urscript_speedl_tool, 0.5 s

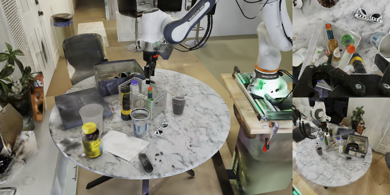R 21 565 1039, 0 100 0, -27 0 -96, 88. Camera 797, 0 54 84, 100 0 0

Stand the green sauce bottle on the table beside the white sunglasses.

speedl(in_tool([0.001, 0.002, 0.121, 0.00, 0.00, 0.00]), a=5)
rq_move(0)
